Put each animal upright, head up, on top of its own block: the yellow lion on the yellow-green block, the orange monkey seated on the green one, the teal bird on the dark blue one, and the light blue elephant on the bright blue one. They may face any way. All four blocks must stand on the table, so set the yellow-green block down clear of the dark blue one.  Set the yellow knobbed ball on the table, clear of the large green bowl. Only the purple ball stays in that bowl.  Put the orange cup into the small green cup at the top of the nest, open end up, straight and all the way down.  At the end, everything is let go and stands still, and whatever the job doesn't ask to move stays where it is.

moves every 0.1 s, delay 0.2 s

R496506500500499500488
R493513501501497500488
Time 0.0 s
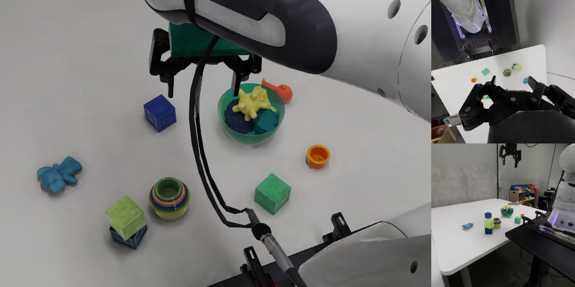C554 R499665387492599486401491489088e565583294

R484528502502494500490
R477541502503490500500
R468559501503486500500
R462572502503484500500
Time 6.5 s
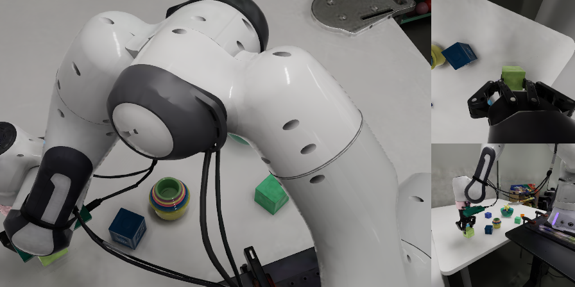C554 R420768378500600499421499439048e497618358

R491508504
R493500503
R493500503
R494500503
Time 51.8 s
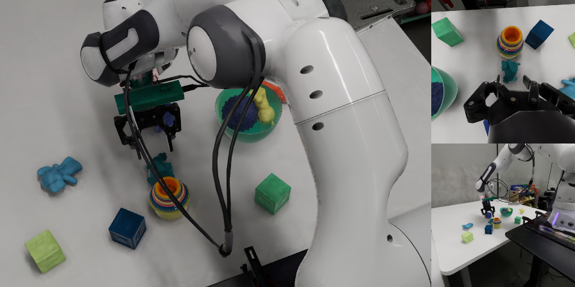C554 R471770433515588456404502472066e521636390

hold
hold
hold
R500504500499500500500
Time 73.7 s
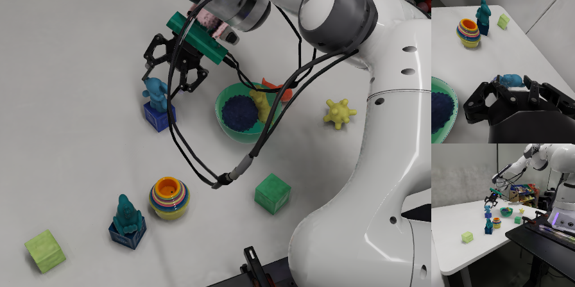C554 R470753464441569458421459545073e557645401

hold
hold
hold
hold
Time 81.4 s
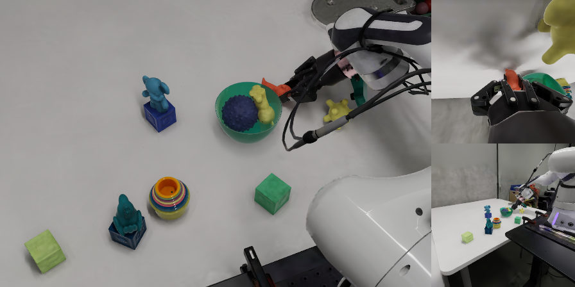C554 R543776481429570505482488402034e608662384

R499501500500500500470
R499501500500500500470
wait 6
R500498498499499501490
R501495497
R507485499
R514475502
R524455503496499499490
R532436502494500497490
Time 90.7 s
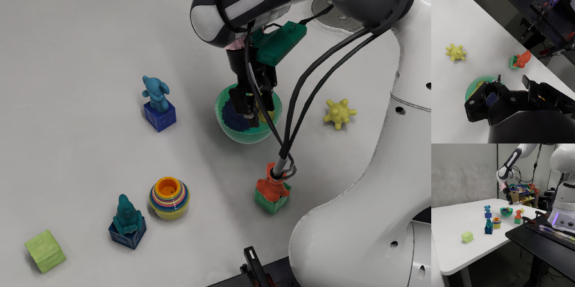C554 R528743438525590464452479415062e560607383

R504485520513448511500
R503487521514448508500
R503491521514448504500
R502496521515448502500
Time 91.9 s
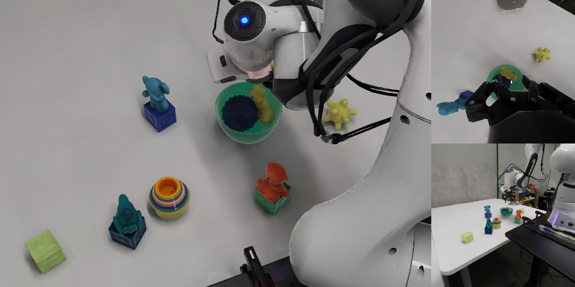C554 R529746462516589542588507453062e563602378

R492519506510475491500e493514513
R494513505508483493500
R494507504505490496500
R495502502503495498500
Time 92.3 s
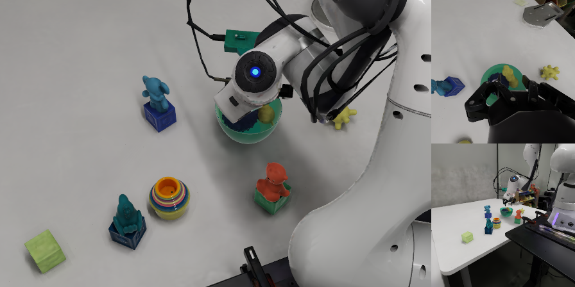C554 R528753464510582557599499484062e561606382

R497500501
R498499500
hold
hold
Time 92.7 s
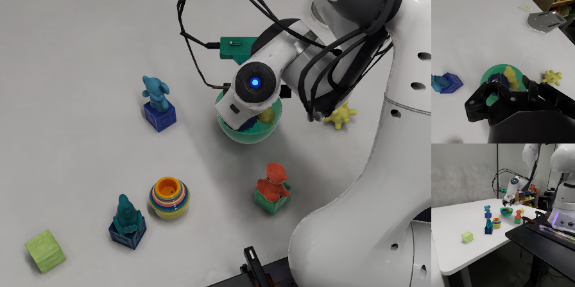C554 R527755465509579560600496492062e560608384

R499500498
R499500498
R499500498
R499500498
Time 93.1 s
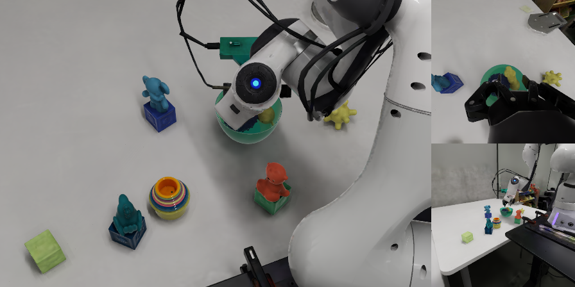C554 R527755465508579561600496492062e560608384

hold
hold
hold
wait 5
R501502502
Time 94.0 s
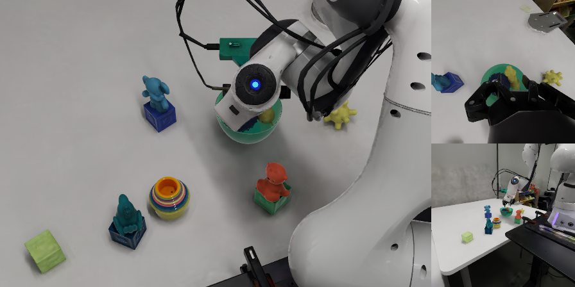C554 R527755464508579561600496492062e560608384

R501504504500499501500
R501510508
R502516512500499502500
R502521516
R502524519500499503500
R502522517
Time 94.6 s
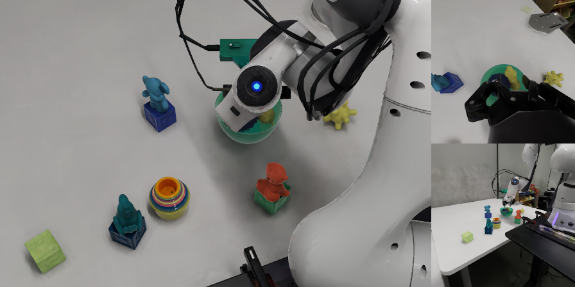C554 R527756465507578562600496493062e561609385

R501518515
R501512511
R499508508
R499506505
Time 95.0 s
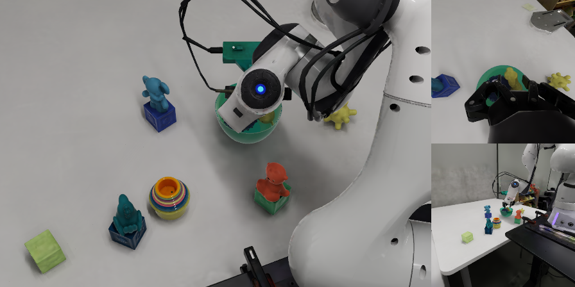C554 R527760468506578562600497494062e562614388

R499505504
R499505503
R499505503
R499505503499500501460
R499504502499500501460
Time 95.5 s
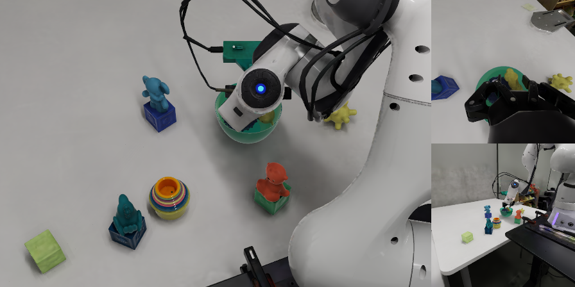C554 R527761470506578562600498494062e562615389

R499503501499499501460
R499502499499499500460
R499501498499499500460
R499500498499499500467
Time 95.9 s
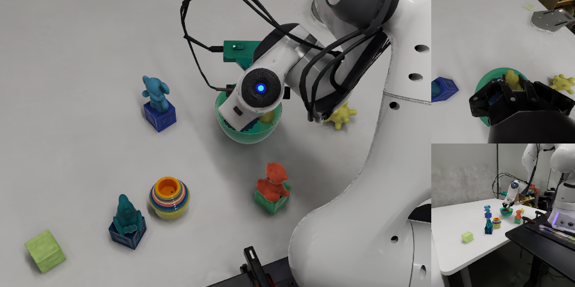C554 R528762471505578562600498493037e563616389

R499500498499499500467
R499500498499500500467
hold
hold
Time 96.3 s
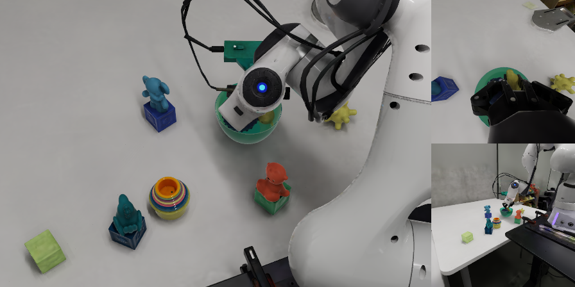C554 R527763471505579562600499494033e563616390

hold
hold
hold
hold
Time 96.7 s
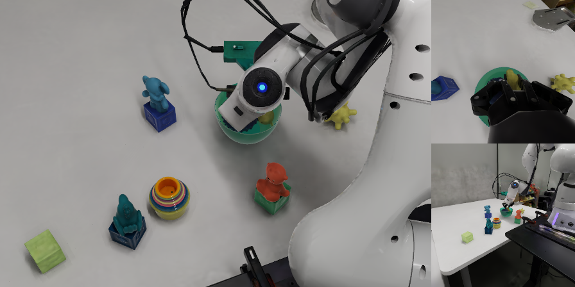C554 R527763471505579562600499494033e563616390

hold
R500498496499500500490
R499497492
R500488492
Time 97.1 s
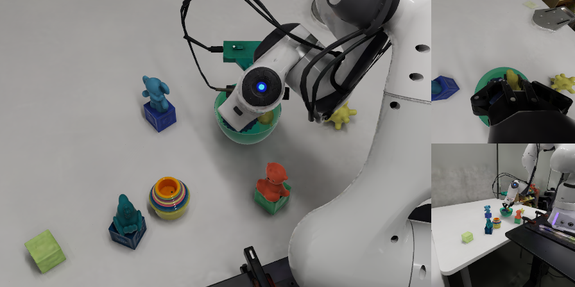C554 R527763470505579561600499494033e563616390

R501479493
R499466493
R498453494
R487442492501500499490
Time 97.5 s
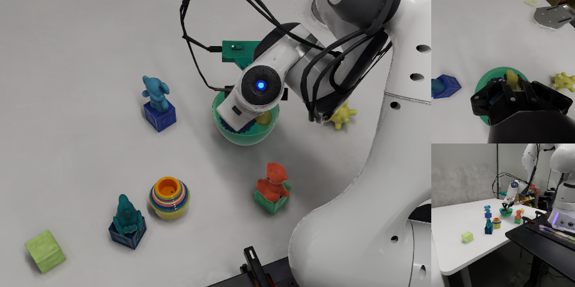C554 R526762469504580560600500494033e563616389

R477436488501501500490
R458437481500503503490
R443440474498505506490
R430449468496507509490
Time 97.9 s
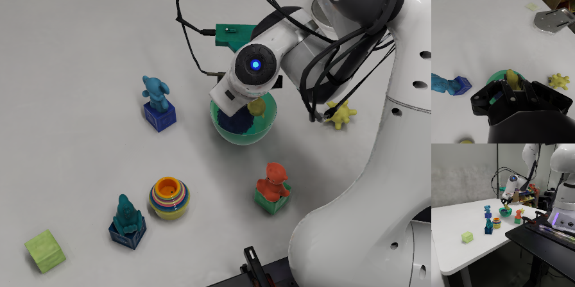C554 R520750468502581558600502493033e560608383

R425458465494509512490
R423471463492511515490
R423482463490513516490
R424497464488514516490
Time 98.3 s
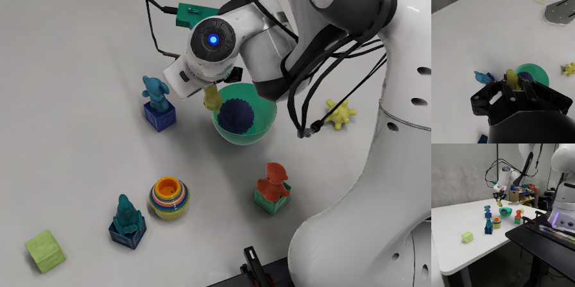C554 R495736460495585553598515486033e553600376

R424509465487514516490
R427528468486514517490e473526521
R428544472485516518490e471540532
R438562479485516517490
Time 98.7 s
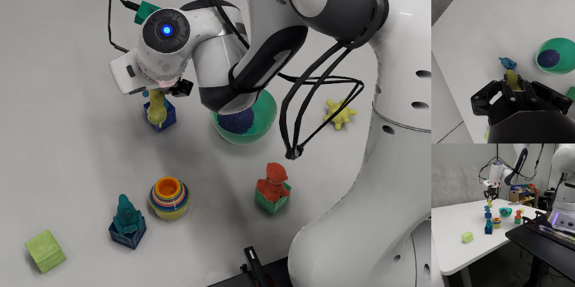C554 R473733450486589544592528473033e548599375

R446574485484516516490
R461576493486514514490
R472573499489512512490
R484557504493509508490
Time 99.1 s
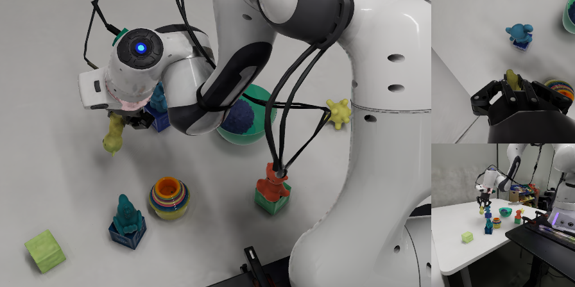C554 R451748439474592530580538453033e540613385

R490542506497506505490
R493523507500504502490
R495510506502503501490
R496502505503502500490
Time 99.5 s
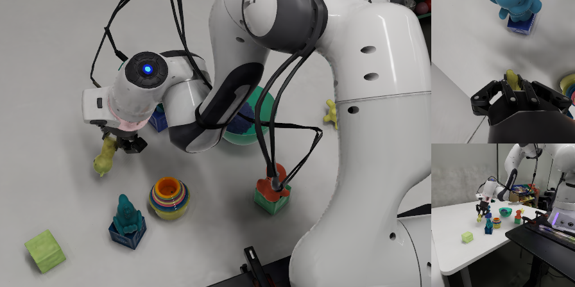C554 R447765438468592523572539443033e538628394

R498500504503501499490
R500500503502501498490
R502501503502501498490
R502501502
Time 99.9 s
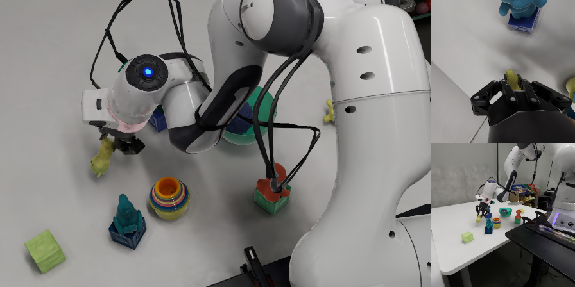C554 R445766439467591523571541443033e537631394

R502500502
R502498501
R502497501
R503497501
